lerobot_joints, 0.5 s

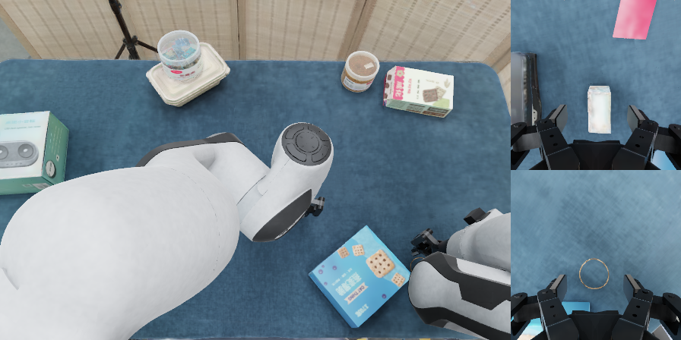R joints -48 6 26 -162 -11 167 -10, 344 -369 44, 0 0 -100, -72 -69 0, 66. L joints -26 22 -9 -130 6 151 -75, 438 -57 58, -1 0 -100, -16 -99 0, 70. Camera 227 -2 827, 36 2 -93, 8 -100 1
{"right_j1.pos": -48.2, "right_j2.pos": 5.5, "right_j3.pos": 26.1, "right_j4.pos": -162.1, "right_j5.pos": -11.4, "right_j6.pos": 167.1, "right_j7.pos": -9.8, "right_grip.pos": 77, "left_j1.pos": -26.1, "left_j2.pos": 21.7, "left_j3.pos": -8.5, "left_j4.pos": -129.8, "left_j5.pos": 6.3, "left_j6.pos": 150.7, "left_j7.pos": -75.1, "left_grip.pos": 82}

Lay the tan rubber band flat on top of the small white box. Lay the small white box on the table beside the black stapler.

{"right_j1.pos": -44.7, "right_j2.pos": 10.5, "right_j3.pos": 20.3, "right_j4.pos": -160.4, "right_j5.pos": -21.5, "right_j6.pos": 169.8, "right_j7.pos": -2.3, "right_grip.pos": 77, "left_j1.pos": -27.4, "left_j2.pos": 24.2, "left_j3.pos": -7.7, "left_j4.pos": -129.3, "left_j5.pos": 7.3, "left_j6.pos": 153.0, "left_j7.pos": -76.9, "left_grip.pos": 83}
